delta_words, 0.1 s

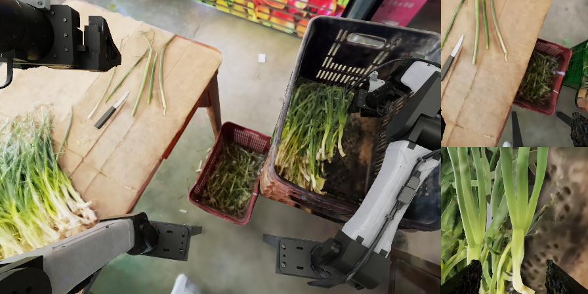R 459 692 384, -8 99 13, 96 11 -26, 49. L -225 248 250, 6 88 48, 99 -1 -10, 94. Camera 615, -5 94 35, 100 5 0

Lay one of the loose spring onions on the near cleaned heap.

R left 2 down 18 near 9 tipnear 4 tipleft 3 close 1
